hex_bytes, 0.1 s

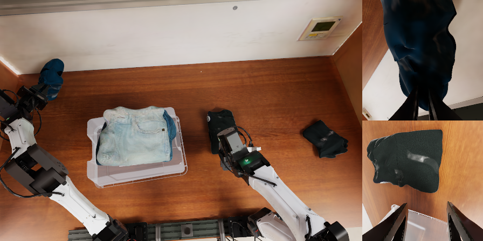R 160 834 218, -4 90 43, 10 43 -90, 47. L -555 776 479, 24 32 91, -66 -64 40, 14. Camera 955, -1 92 38, 100 1 0

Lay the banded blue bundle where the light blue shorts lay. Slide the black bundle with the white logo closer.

80080080080080080080481376E7B38477E484EFFF
